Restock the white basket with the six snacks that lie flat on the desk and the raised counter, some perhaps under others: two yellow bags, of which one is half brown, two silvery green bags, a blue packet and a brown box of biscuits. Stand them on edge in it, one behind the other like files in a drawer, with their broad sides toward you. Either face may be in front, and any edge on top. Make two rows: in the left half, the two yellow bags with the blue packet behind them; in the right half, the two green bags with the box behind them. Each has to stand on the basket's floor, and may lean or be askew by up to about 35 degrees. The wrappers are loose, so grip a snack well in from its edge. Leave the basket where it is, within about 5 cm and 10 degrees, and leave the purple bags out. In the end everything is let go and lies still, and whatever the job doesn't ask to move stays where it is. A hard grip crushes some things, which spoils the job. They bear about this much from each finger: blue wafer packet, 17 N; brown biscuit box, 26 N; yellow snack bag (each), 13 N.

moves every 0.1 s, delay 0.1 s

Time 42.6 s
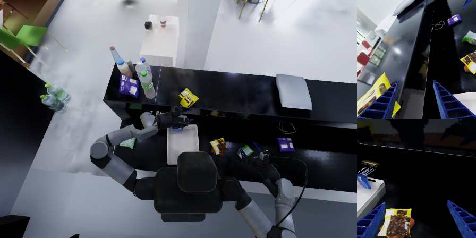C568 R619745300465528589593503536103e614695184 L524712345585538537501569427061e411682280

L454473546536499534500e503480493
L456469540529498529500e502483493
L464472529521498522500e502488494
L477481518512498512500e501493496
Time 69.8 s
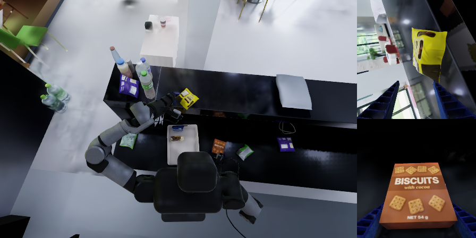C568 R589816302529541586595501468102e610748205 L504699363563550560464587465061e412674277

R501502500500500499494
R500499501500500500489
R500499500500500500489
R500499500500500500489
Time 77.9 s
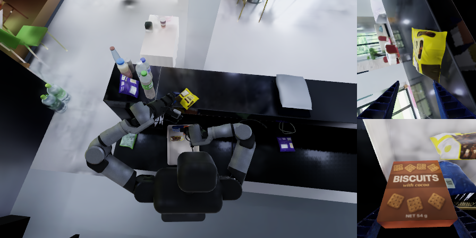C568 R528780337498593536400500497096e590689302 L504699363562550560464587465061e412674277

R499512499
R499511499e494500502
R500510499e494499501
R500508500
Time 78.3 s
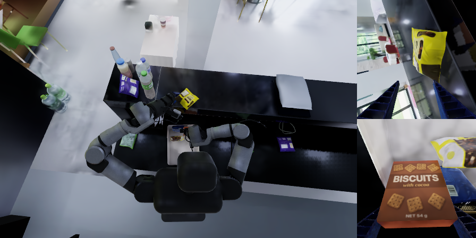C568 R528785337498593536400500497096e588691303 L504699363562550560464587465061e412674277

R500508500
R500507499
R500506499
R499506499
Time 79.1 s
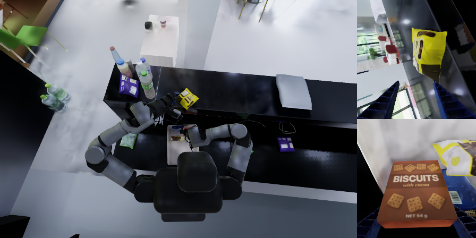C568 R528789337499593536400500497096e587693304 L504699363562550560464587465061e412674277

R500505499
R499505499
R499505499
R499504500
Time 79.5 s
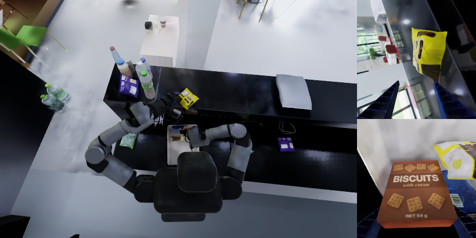C568 R528790337498593536400500497096e587694304 L504699363562550560464587465061e412674277

R500504499
R499504499
R499505499
R499505499
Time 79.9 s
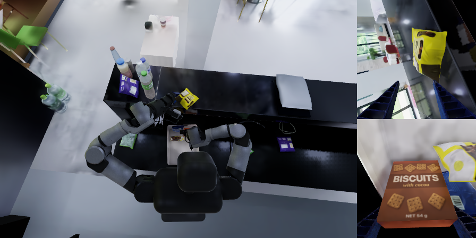C568 R528791337499593536400500497096e587695304 L504699363562550560464587465061e412674277

R500504499
R500503499
R499502499
hold
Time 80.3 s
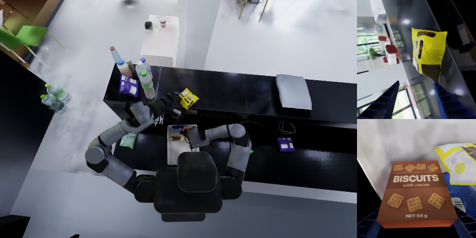C568 R528792337499593536400500497096e587695304 L504699363562550560464587465061e412674277

hold
hold
R500502501
R500503501499501500500
R500503501
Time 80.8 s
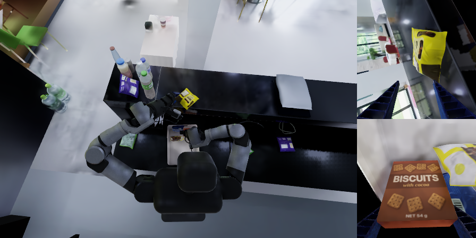C568 R528793337499593536400500497096e586696304 L504699363562550560464587465061e412674277

R500503501
R500503501
R500504501
R500503501
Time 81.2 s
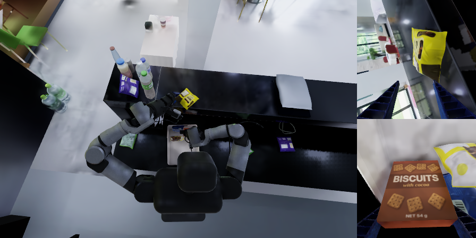C568 R528794338499593535400500498096e586697304 L504699363562550560464587465061e412674277

R500503501
R500503502e501508500
R500504501e502509500
R500502501
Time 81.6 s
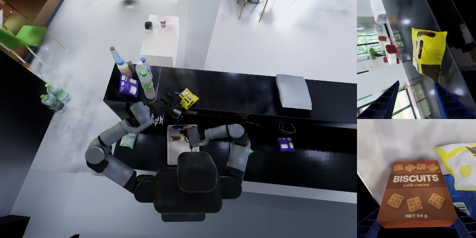C568 R528796338499594535400500498096e586698304 L504699363562550560464587465061e412674277

R499501501
R499502501
R499503500
R500503500
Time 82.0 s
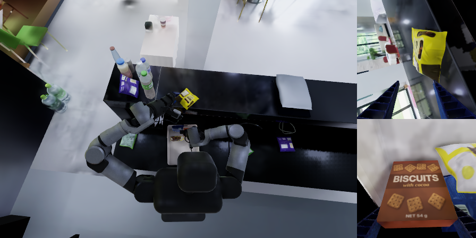C568 R528797338499594535400500498096e587699304 L504699363562550560464587465061e412674277

R500503499
R500503499
R500500500
hold
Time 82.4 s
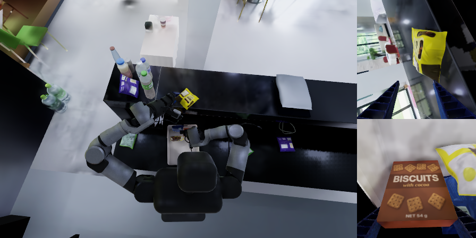C568 R528797338499593535400500497096e587700304 L504699363562550560464587465061e412674277

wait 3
R500499500
R500499500500500500514
R500499500500500500507
R500499500500500500505
hold
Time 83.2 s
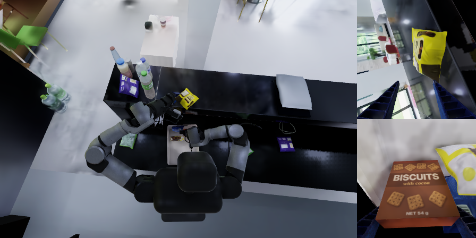C568 R528797338499594535400500498102e587700304 L504699363562550560464587465061e412674277

hold
hold
R500498500
R500497500
R500490499
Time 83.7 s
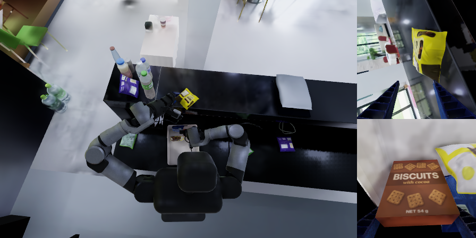C568 R528796338499594535400500498102e587699304 L504699363562550560464587465061e412674277

R501485498
R500475498
R500470496
R500475497501496506500
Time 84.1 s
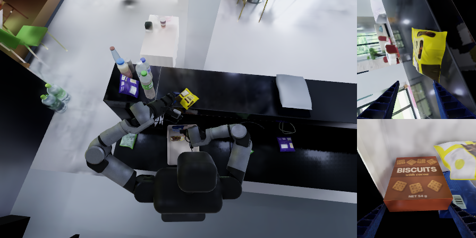C568 R528789337499594535400500498102e589695303 L504699363562550560464587465061e412674277

R502484497500492511500
R508490495499491512500
R507489495499491513500
R509489494499492513500
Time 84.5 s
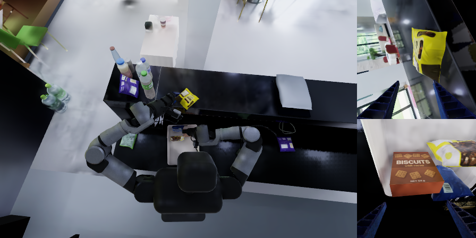C568 R530781336478592534403483485102e604690296 L504699363562550560464587465061e412674277

R510489493499492513500
R506495495499495507500
R503500498
R499502498
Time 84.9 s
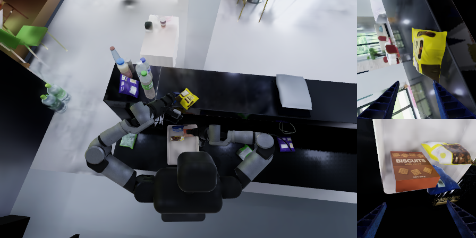C568 R532778334466589531406472478102e615689289 L504699363562550560464587465061e412674277

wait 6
R501502497498501501500e502501499
R501506490493505505500e506503495
R501510482488510511500e512506490
R502511475483516516500e518509484
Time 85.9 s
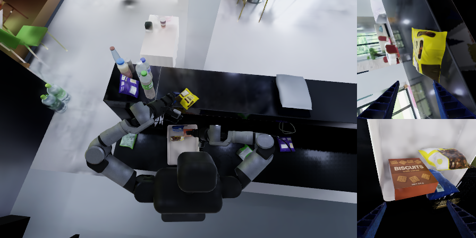C568 R532780331463589526407466485102e616691287 L504699363562550560464587465061e412674277

R503512469478521520500e522510479
R503508470475526524500e524510475
R506503476473531526500e525509470
R512499484473536526500e524507466
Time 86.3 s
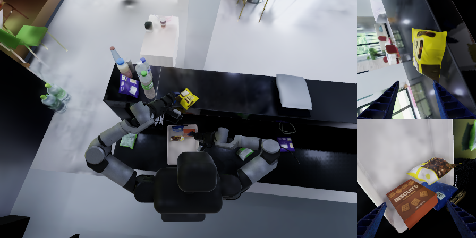C568 R532784319442580514425441529102e625694279 L504699363562550560464587465061e412674277

R519495496475541526500e523502464
R530494506476544526500e520498462
R544496514479547523500e517494461
R559499520482548519500e513489463
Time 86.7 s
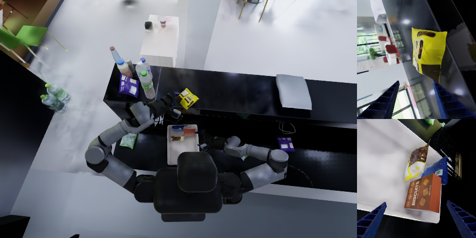C568 R544781320427559534495445584102e634694262 L504699363562550560464587465061e412674277

R569502519485547516500e509485466
R577505515488545513500e506484470
R580506509491541509500e503483474
R576505503494536506500e500483479
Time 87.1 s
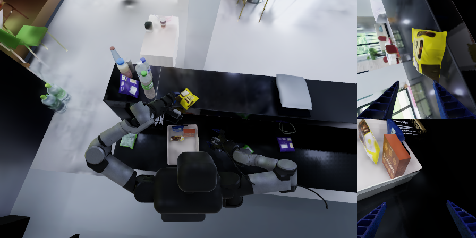C568 R570782326445554563553464577102e637690251 L504699363562550560464587465061e412674277

R566503499496529503500e499485484
R551503496497521501500e499488489
R531501497498513500500e499492493
R512500498499505500500e499497497
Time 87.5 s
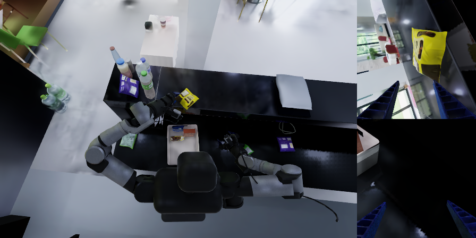C568 R596784326470557577580471552102e637684245 L504699363562550560464587465061e412674277

R503499499
hold
R502499501
R502499501
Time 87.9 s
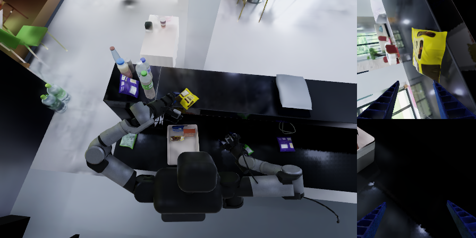C568 R596784325470557577580471552102e637684245 L504699363562550560464587465061e412674277

R502499501
R502499501
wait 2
R500500501501501501500e500502501
R499500505502504503500e501505503
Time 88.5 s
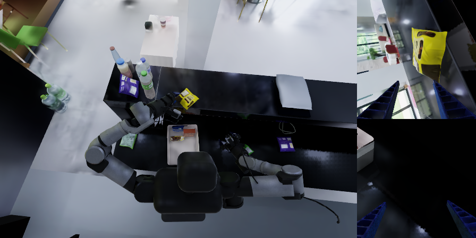C568 R597783326471556578581471551102e637685245 L504699363562550560464587465061e412674277

R498503508502507505500e502511507
R498503511504510508500e503517508
R501504512505514510500e503523508
R506506511505518511500e503529506
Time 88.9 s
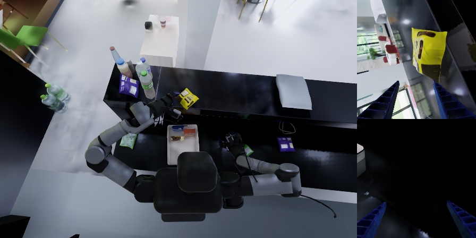C568 R597784330476550583589476540102e637689247 L504699363562550560464587465061e412674277

R513508508506522512500e503533503
R522510503506526512500e502537499
R531514494505530512500e501538494
R540516485504533511500e500539488
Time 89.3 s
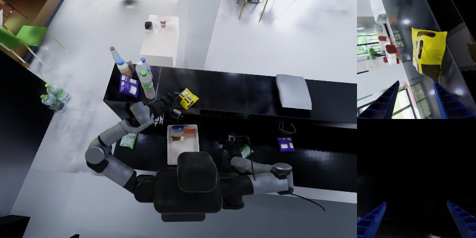C568 R606788332504540592600491500102e638705247 L504699363562550560464587465061e412674277

R546519474503534509500e498537482
R551519463502535507500e497535477
R551519453500535505500e495531474
R549517447500533503500e494526474
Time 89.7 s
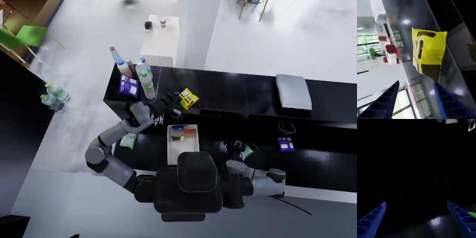C568 R624795320539539583590501457102e637717241 L504699363562550560464587465061e412674277

R542514446499529501500e493521475
R534511450498524500500e494516478
R524506461499518499500e495512483
R514503475500511499500e496508489
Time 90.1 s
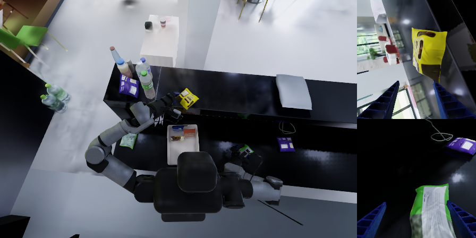C568 R641800298569541560566500425102e635725231 L504699363562550560464587465061e412674277

R505502489500505500500e498504495
R502501497
R500500500
hold
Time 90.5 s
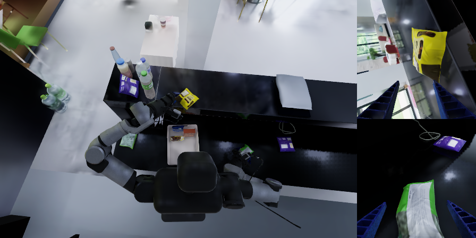C568 R642801295571541557563499422102e634727229 L504699363562550560464587465061e412674277

hold
R501505500
R501512500
R500511501501500501500
R500510500
R500511500
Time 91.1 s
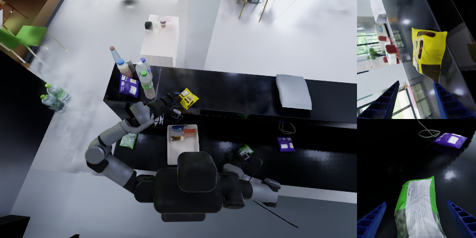C568 R643804295571541557562500422102e633729229 L504699363562550560464587465061e412674277

R499513500e493512494
R499513500e493513494
R501512499
R501512500
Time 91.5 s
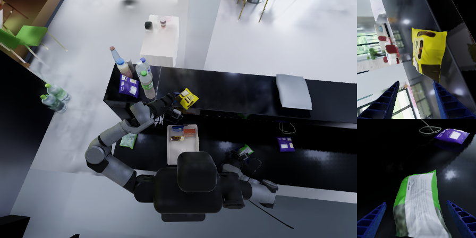C568 R643810295571541557562501422102e631733227 L504699363562550560464587465061e412674277

R499513500
R499513500
R499508500500500500494
R500502500500500500494
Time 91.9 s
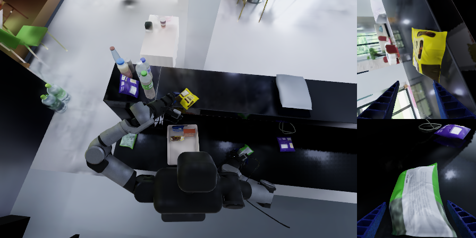C568 R643814295571541557562501422100e630736227 L504699363562550560464587465061e412674277

R499500500500500500487
R499500500500500500487
R499500500500500500487
R499500500500500500487
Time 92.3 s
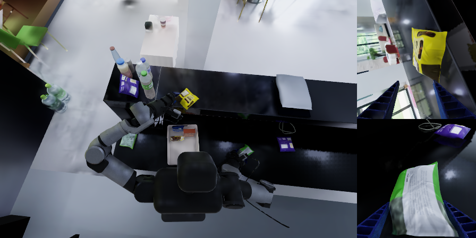C568 R643814295572541557562501422088e629736227 L504699363562550560464587465061e412674277

R500500500500500500487
R500500500500500500487
R500500500500500500494
R500500500500500500494
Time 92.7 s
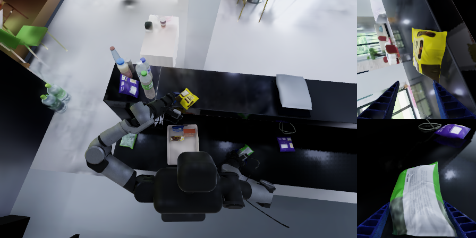C568 R643814295572541557562501421087e630736227 L504699363562550560464587465061e412674277

R499496500500500500494
R499491499500500500504
R499482498
R499476497
